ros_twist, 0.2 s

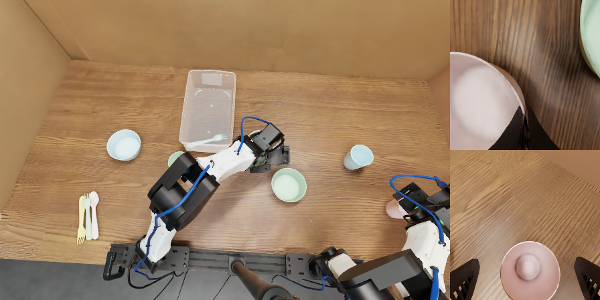R 201 -536 131, 46 -52 -72, -75 -66 0, 93. L 338 -81 39, 24 -32 -92, -97 -9 -22, 4. Camera 29 50 862, 38 1 -92, 6 -100 1

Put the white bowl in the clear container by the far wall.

right_twist: {linear: {x: 0.000, y: 0.000, z: 0.000}, angular: {x: 0.00, y: 0.00, z: 0.00}}
right_gripper: {position: 0.093}
left_twist: {linear: {x: 0.020, y: 0.023, z: 0.117}, angular: {x: 0.01, y: -0.02, z: 0.03}}
left_gripper: {position: 0.000}
